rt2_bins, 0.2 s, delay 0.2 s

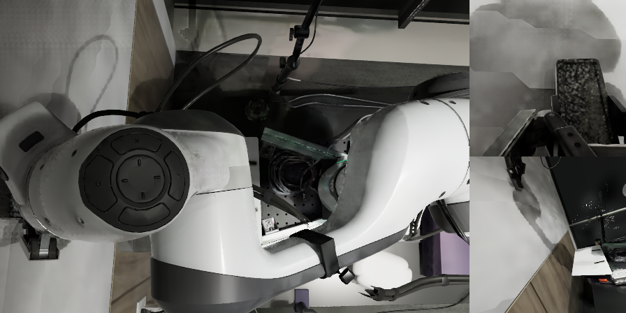R 566 69 733, 57 2 -82, 0 100 2, 50. Camera 307 88 1312, 0 -13 -99, -100 -2 0

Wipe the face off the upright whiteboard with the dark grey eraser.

0 122 138 128 128 128 127 227
